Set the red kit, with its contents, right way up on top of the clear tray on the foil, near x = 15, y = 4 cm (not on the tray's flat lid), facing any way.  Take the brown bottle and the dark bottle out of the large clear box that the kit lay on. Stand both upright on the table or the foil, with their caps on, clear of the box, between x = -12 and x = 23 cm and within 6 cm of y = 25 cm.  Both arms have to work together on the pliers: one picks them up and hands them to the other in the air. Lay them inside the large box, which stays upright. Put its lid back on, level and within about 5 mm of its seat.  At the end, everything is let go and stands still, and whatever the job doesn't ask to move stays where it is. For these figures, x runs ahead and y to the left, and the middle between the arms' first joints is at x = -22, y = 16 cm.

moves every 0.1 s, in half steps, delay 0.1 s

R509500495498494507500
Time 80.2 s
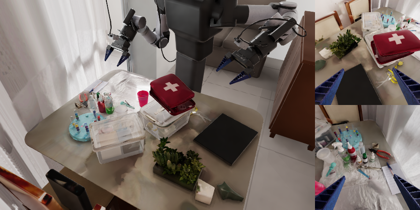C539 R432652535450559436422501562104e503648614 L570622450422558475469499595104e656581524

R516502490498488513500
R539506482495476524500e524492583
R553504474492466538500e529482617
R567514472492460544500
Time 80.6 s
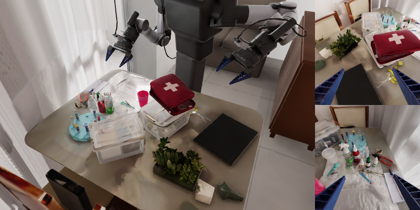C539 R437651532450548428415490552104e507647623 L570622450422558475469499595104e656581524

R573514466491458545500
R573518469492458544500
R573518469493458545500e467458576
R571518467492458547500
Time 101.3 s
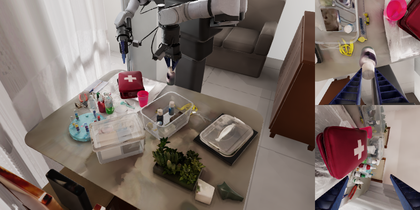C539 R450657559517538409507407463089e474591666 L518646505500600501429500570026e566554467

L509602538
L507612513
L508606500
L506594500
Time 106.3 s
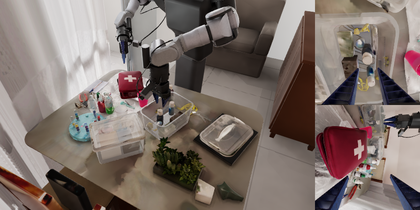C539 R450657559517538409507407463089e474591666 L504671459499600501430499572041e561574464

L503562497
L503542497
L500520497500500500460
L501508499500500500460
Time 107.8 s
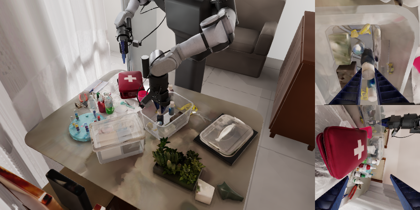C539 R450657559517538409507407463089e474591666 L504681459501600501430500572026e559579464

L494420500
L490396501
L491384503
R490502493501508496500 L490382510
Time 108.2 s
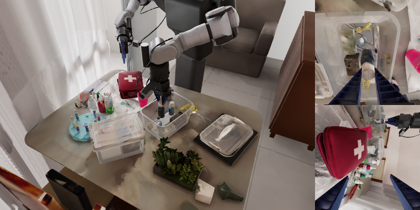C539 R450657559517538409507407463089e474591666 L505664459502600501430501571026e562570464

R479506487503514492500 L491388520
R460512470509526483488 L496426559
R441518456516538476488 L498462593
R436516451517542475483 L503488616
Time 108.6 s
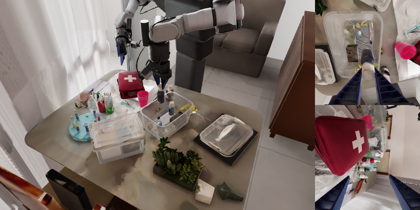C539 R442660555506542409492410458082e471591664 L505647467501600500429501570026e564561465

R435518449516544473488 L502494615
R433520448516544473484 L503504616
R433520448518542472489 L502510615
R436518451517540475484 L503544589
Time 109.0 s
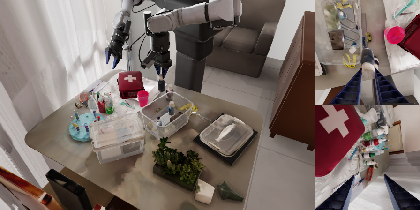C539 R428664544486554417458421456061e460587654 L506647490501600500429500570026e562558467

R455510471513526488489 L501536541
R453508465512526486494 L508554528
R437522458517540475489 L498584521
R425514445517544475489 L508612514
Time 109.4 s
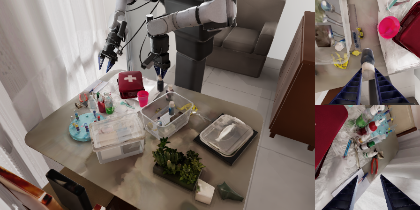C539 R417669537476566429434435462046e451583638 L505658500499600500430500571026e556562469

R425524448517542478483 L506602503
R425536448516538479487 L503588503
R437552449510528487493 L501560501
R446562458506518494500 L503536500
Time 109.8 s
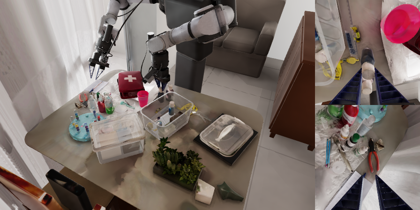C539 R403676525471578445415452477027e445585616 L506678501500600500430500572026e551572469

R464574468504508496500 L497518500
R468572473 L499512501
R478554483 L499508501
R483536491 L499506501
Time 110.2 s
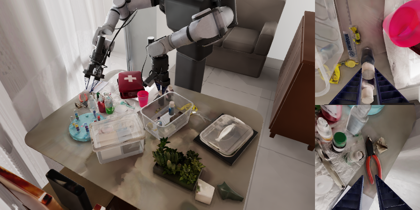C539 R397690518470580448413455480027e447595601 L506682501501600500430500572026e550575469

R489514497 L496502501501500501517
R496504499 L499502501501500501517e504510496
R496498499 L500502503501500501514
L497498503
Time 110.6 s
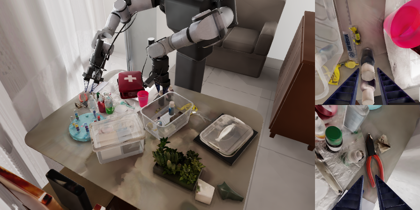C539 R396693517470580448413455480027e448599598 L507683501500600500430500572040e550576469

L497496503
L497496503
L497498500
hold
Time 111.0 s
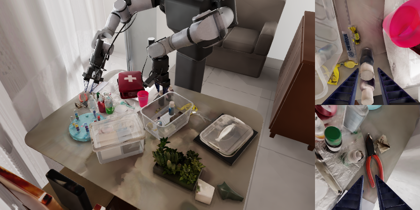C539 R395693517470580448413454480027e448599598 L506683501500600501430499572042e550576469

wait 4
R500508494 L500486500
R499518490500502500500 L500472500
R496524487 L497442500
R492522489 L499420501
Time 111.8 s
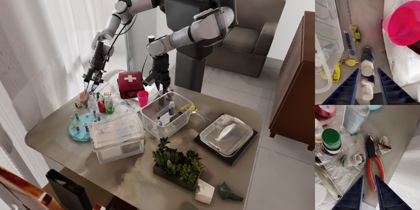C539 R395695515469580448413454481027e449601596 L507679501500600501430499571042e551574468

R490516493500502500492 L493410501
R492512497500502500492 L496412501
R494510497500502500492 L494434500
R496508496500500500495 L496458501
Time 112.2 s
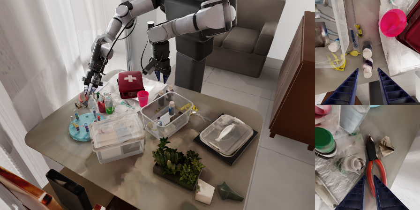C539 R394698513469580448413454481019e452605592 L506662501500600501430499571042e555565468

R497506497 L499480501
R497506500 L499492501
R499504501500502500485 L500498500
R499502501500502500485
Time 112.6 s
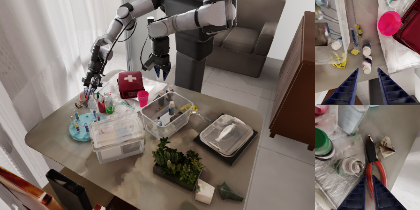C539 R393699512469580448413454482013e453606590 L506658501500600501430499572042e556563468

R501502501501500501491
R501502501501498499491
R503502500501498499491
hold
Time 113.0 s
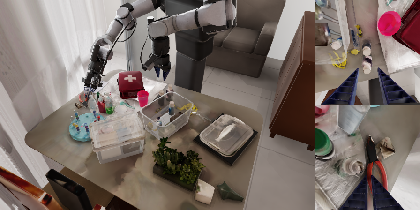C539 R393700512469580448413454481010e453606590 L506658501500600501430499572042e556562468

hold
hold
hold
hold
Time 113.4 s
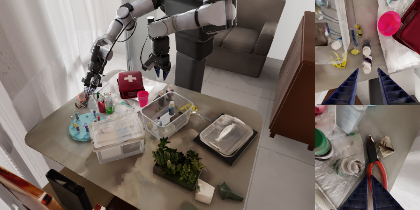C539 R393700513469580448413454482010e453606590 L506658501500600501430499572042e556562468

hold
R501488501
R501474501
R496440499
R494412494
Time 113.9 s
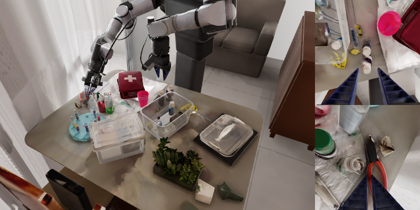C539 R394697513469581449412455482010e451603592 L506658501500600501430499572042e556562468

R499396493
R504394493497498500491
R523394495492500489491
R540396495488504479491
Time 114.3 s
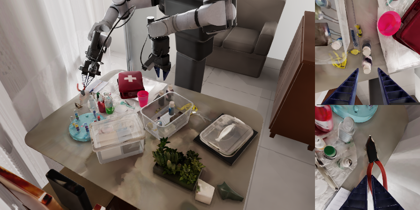C539 R395677514471581449412457482010e446591600 L506658501500600501430499572042e556562468

R564410500484506466491 L494496497503502509500
R586422500478508454491 L487492496507504516500
R593438505477510450491 L478484491514508529500
R595446506477510450491 L470480490520510539500
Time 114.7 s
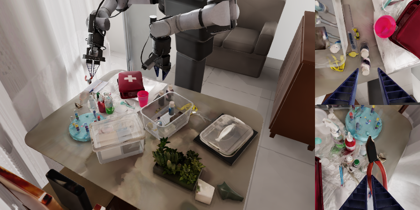C539 R411661514492580440402483491010e444583611 L504656500491599505433490573042e562562466

R593452505477510450491 L469476488522510543500
R592456503477512447491 L468476489523512544500
R591462499477512447491 L468476487523512544500
R586466495477510450491 L469478485522510543500
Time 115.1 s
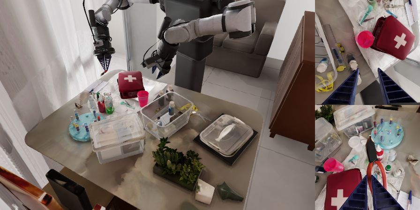C539 R432652515516567427403522499010e446585622 L496650497461589523449458575042e580565461

R585474490477510450491 L469478485522510543500
R582480487478512449491 L468476484523508541500
R582484482478512449491 L466476480523508541500
R582486479477512447491e529580522 L467478477522508543500
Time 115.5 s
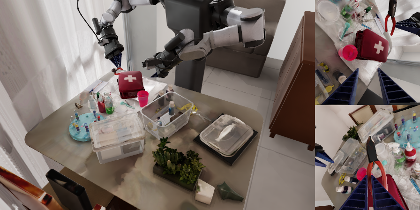C539 R450647513532545416418558500010e449593629 L489644495438567541474433570042e592574459

R581488480477512447491e536590521 L467478477523508544500
R581488480477512447491 L468478481523508541500e500576503
R578486480478512449491 L475484483518504530505e489548503
R577490482480510450491 L482492484512504519505
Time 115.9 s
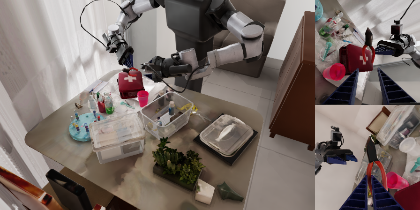C539 R469645509537516409447584493010e456611633 L482638492425538555503420559043e595588460

R553492485485508464491 L493498493507502510500
R531494492491506476491 L497502494
R509494495496504490491 Le494486497
Le494486497
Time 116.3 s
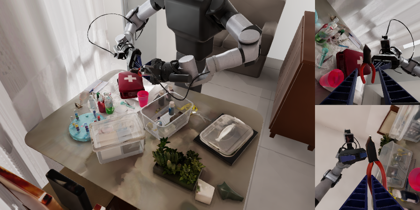C539 R479644507535499406468594487010e465623634 L481638491423530557509418556046e594592460

R496498499 L501504501
R496498499
R496498499
Re506506500
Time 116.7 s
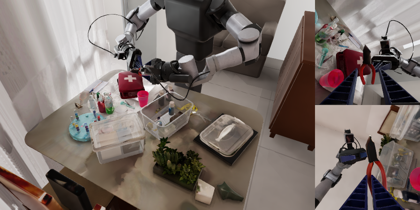C539 R479644507534498406468594487010e465623634 L481638491424530557509418556046e594590460

Re506506500
hold
hold
hold
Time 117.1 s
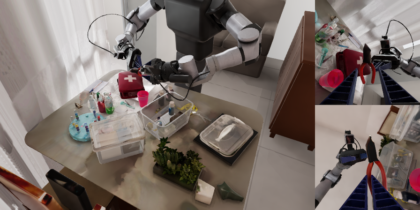C539 R479643506534498406468594487010e466624634 L481638491424530557509417556046e593590460

hold
hold
hold
L490506507501500499500
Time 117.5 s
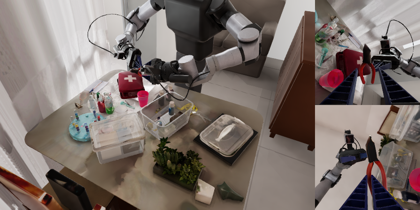C539 R479643506534499406468594487010e466624634 L481638491424530557509418556046e593591460

L480512514
L464520526503498497500
L454524533504496496500e455508499
L463518530e459504501
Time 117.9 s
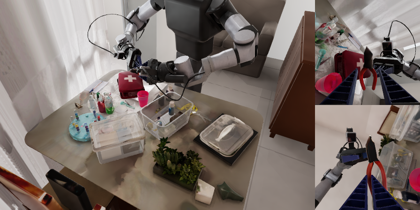C539 R479643506534499406468594487010e466624634 L475641495423530556507416554046e589592460

L473514521
L484508510500500500460
L496504504500500500460
L500502497500500500469
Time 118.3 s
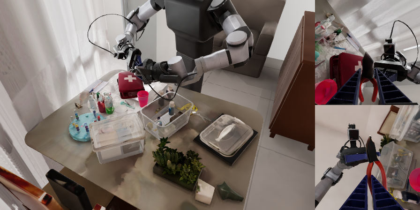C539 R479643506534499406468594487010e466624634 L470643499423530556506416554028e583593460

L500500500500500500478
L500500500500500500478
L500500500500500500478
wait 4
R499500501500500500519
R499500501500500500519
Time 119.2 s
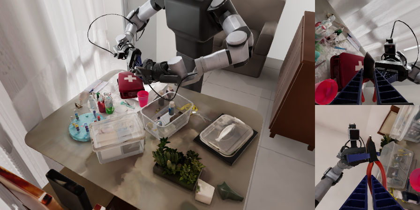C539 R479643506534498406468594487012e466624634 L470643498423531556506416554024e583593460

R500500500500500500514
hold
hold
hold
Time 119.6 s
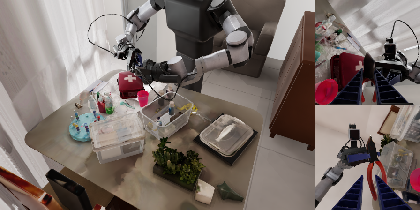C539 R479643506534498406468594487027e466624634 L470643498423531556506416554024e584593460

hold
R496500510
R493502518
R485500539500500500506 L507504490497498494490
R480496558500500500506 L515508480493498487490
R476496562499500501516 L535518458485494473490
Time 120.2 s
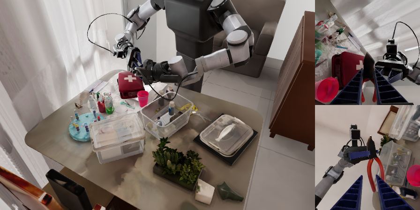C539 R477643512534498406468594487031e467622638 L471644497424534555503416555024e584591460

R479492562499500501513 L549526442479492464490
R482494545500502500511 L555528430474492458490
R490496527500500500506 L558530430475490454490
R497496511 L559526426474490456490
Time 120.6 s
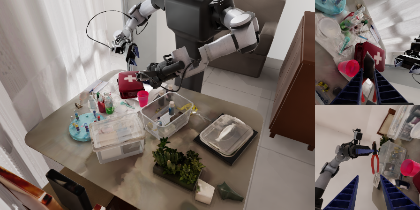C539 R473642523534498406468594487048e469619646 L482650484434561544476428565024e584575459

R497500503e508506503 L561528425474490456490
Re510508502 L559528423475490454490
L561530422474490453490
L560528421473490454490
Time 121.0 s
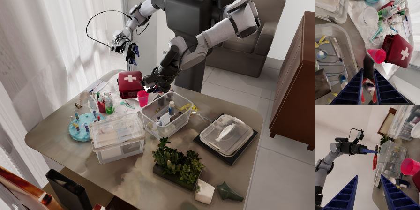C539 R473642524534498406468594486050e469619646 L495657469458587526449453572024e579563461

L560526421474490453490
L557524423477490456490
L552522425477490459490
L539518446482492470490
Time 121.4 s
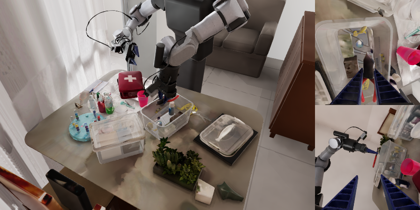C539 R472642524534498406468594486050e469619646 L508663454488599508433486573024e568559465

L523510464489496483490
L512502480495498491490
L504500490
L503502497
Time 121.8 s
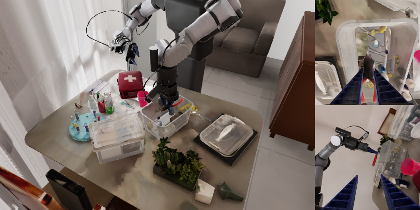C539 R473642524534498406468594486050e470619646 L512665448500600501430499572024e562560466

L503502497
L503500497
L503500497
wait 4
L501510499499500499490
L501522499
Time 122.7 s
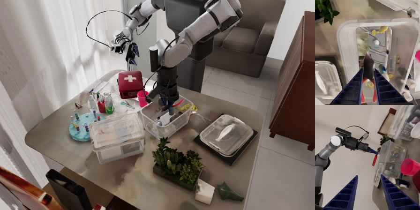C539 R472642524534498406468594486050e470619646 L512665448500600501430500572024e561561466

L503546497496500496490
L504562496492500491490
L506568497493500493490
L504566496494500494490
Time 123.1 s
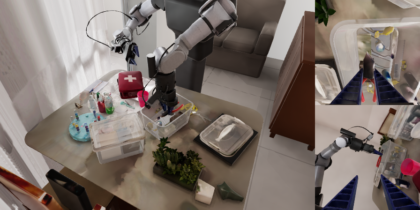C539 R472642524534498406468594486050e470619646 L512675447504600497431505572024e557565467

L507560493
L504556496e496548496
L504542493e504540493
L499530501
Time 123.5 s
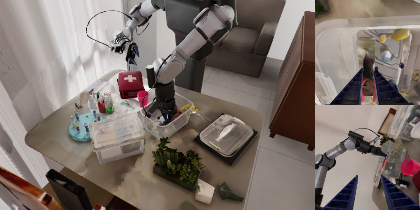C539 R472642524534498406468594486050e470619646 L514687446507600494431509572024e553574467

L497516500
L499512501
L497508500
L497508500
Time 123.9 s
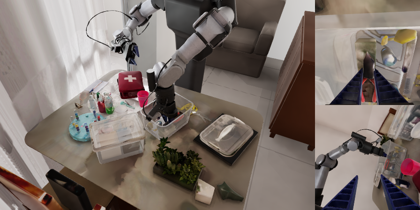C539 R472642524534498406468594486050e470619646 L514690446507600495431508572024e553577467

L497504500500500500514e509512495
L499502501500500500508e509508495
L497502503501498501505
hold
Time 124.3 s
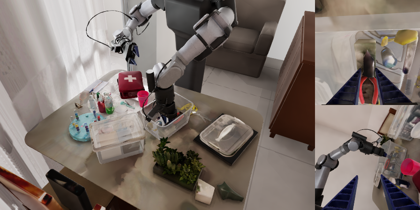C539 R472642524534498406468594486050e470619646 L514691446507600494431509572032e554579467

hold
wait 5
L499488501
L499476501
L497452503
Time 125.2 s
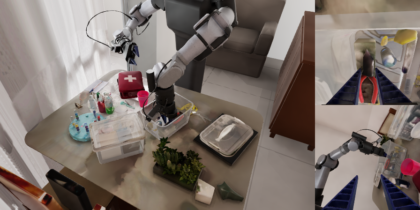C539 R472642524534498406468594486050e470619646 L514690446507600495431508571032e554578467

L494436506
L491414505
L493398507
L523412500e554444490
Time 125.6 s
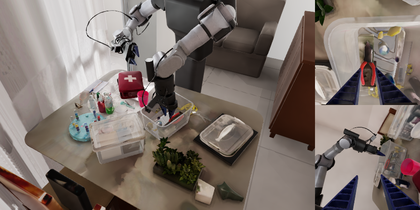C539 R472642524534498406468594486050e470619646 L513676447507600495430509571032e558569466

L554434495e575454483
L589470492
L602492491
L618508490
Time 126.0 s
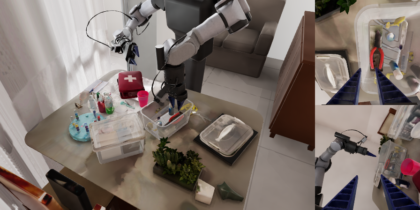C539 R472642524534498406468594486050e470619646 L526664445506600494430508571032e573560463

L613510491
L611518491501500501500
L609528489503500503500
L611538491506500503508
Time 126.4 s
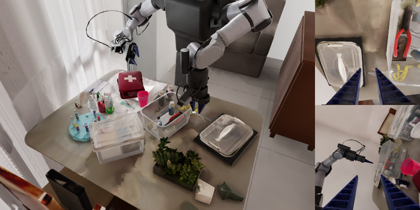C539 R472642524534498406468594486050e470619646 L549667442505600495430507571032e593558463

L609544492506500503508
L608548491506498503510
L608548491506498503506
L598542489504498501506
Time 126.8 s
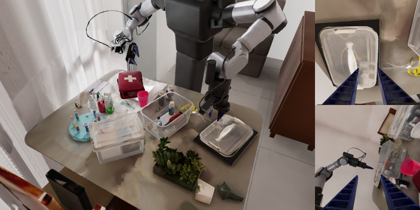C539 R472642524534498406468594486050e470619646 L571676439501600498431502572042e608561465

L586538492503498500500
L558526494
L541516497503498500500
L517506500
